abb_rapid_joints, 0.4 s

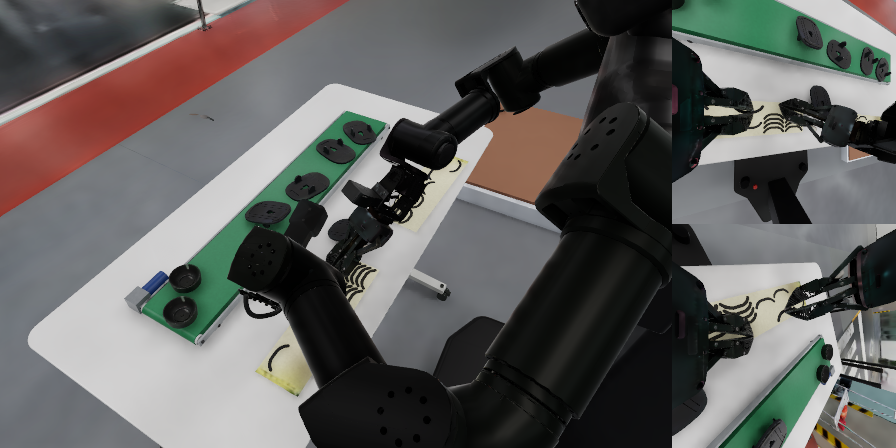R joints -47 -27 79 -100 -55 38 -14, 408 121 24, 36 62 -69, 87 -50 0, 0. L joints -34 63 -50 -108 9 27 -63, 394 213 71, -1 -47 -88, -100 3 0, 4. Camera 113 645 799, 33 -62 -72, -88 -47 0
T_ROB_R: MoveAbsJ [-46.6,-27.1,78.7,-100.3,-55.3,38.3,-14.0], vmax, fine, tool0;
T_ROB_R: g_MoveTo 0.0;
T_ROB_L: MoveAbsJ [-34.0,63.0,-49.6,-108.4,8.5,27.3,-63.0], vmax, fine, tool0;
T_ROB_L: g_MoveTo 3.9;

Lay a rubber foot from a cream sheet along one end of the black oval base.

T_ROB_R: MoveAbsJ [-50.8,-29.6,76.3,-107.2,-60.9,45.9,-15.1], vmax, fine, tool0;
T_ROB_R: g_MoveTo 19.0;
T_ROB_L: MoveAbsJ [-34.3,63.2,-49.3,-109.4,8.8,28.1,-63.3], vmax, fine, tool0;
T_ROB_L: g_MoveTo 0.0;
